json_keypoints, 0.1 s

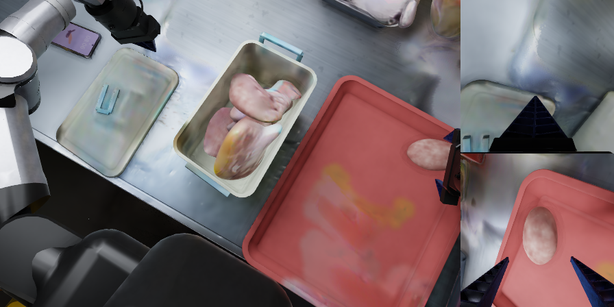R 553 -379 94, 44 -4 -90, -84 -38 -39, 102. L 478 400 54, 17 -22 -96, 45 -85 28, 0. Camera 176 -3 914, 17 10 -98, 49 -87 0
{"right": {"points": [499.7, -373.8, 201.0, 603.6, -355.6, 117.5, 502.0, -402.3, 69.5]}, "left": {"points": [457.6, 426.5, 169.4, 483.0, 391.1, 57.1, 474.0, 408.1, 51.5]}}

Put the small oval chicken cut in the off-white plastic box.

{"right": {"points": [500.8, -378.3, 199.3, 604.8, -362.3, 115.3, 501.7, -407.3, 67.9]}, "left": {"points": [457.7, 426.2, 169.4, 483.1, 390.8, 57.2, 474.0, 408.0, 51.5]}}
